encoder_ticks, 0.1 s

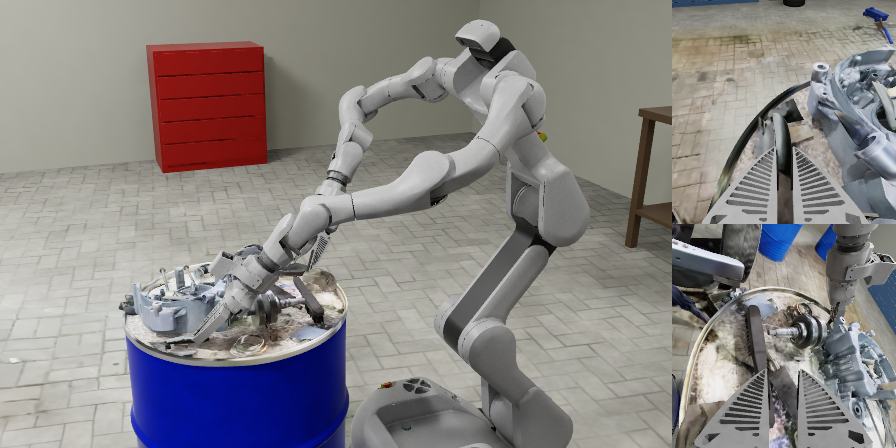R joints -4 -66 -76 -140 27 -50 0, 491 -28 103, 55 46 -70, 83 -21 52, 38. L joints -6 20 58 -45 -56 37 2, 796 142 31, 64 -20 -74, -29 -96 1, 17. Camera 1021 1686 865, -32 -88 -34, -94 34 0
2003,1299,1182,452,2358,1478,2047,38,1983,2279,2706,1539,1405,2474,2069,17

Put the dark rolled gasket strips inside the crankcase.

2010,1270,1147,439,2291,1522,2085,38,1983,2297,2696,1501,1394,2498,2086,16
